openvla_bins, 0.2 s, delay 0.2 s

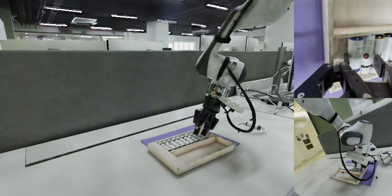R 228 155 742, -38 92 1, -79 -32 -52, 40. Camera 354, -2 -97 -22

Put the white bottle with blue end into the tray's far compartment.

135 116 127 128 128 127 124
